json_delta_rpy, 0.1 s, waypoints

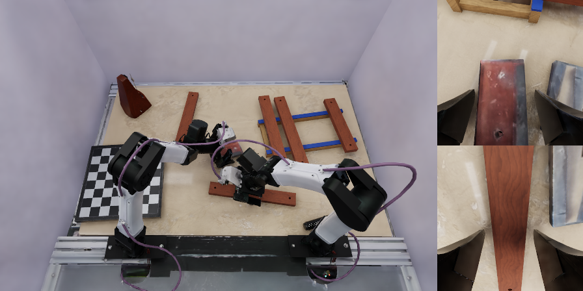R 189 -92 24, 8 34 -94, 99 -15 3, 73. L 363 -15 33, 28 -83 -48, -95 -31 -1, 86. Camera -159 -1 963, 51 2 -86, 0 -100 -3

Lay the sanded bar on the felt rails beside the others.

{"right": {"position": {"x": -0.3, "y": -0.8, "z": -3.2}, "rotation": {"roll": -0.4, "pitch": 0.8, "yaw": 0.2}, "grip": 0.77}, "left": {"position": {"x": 15.1, "y": 10.6, "z": 45.4}, "rotation": {"roll": -1.3, "pitch": -1.4, "yaw": 4.8}, "grip": 1.00}}
